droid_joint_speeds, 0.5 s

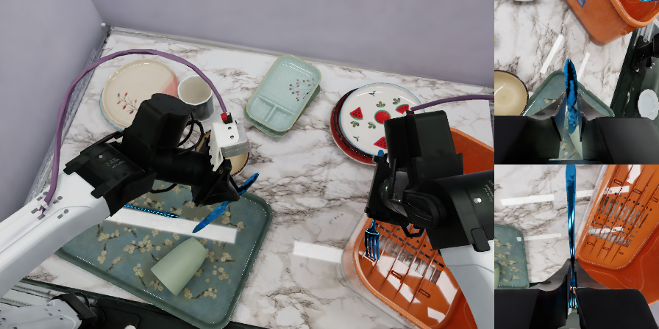R joints 21 93 95 -71 12 21, 317 -199 214, 40 -6 -91, -4 -100 5, 6. L joints -25 88 70 -27 43 10, 298 50 191, 18 -83 -53, -85 -40 34, 17. Camera 141 -10 751, 35 8 -93, 21 -98 -1

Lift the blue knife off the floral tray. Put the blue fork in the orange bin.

[-0.94, -0.51, -0.46, -0.12, -0.86, -1.66, 1.00, -0.17, -0.10, -0.45, 1.15, -0.33, -0.85, 1.00]
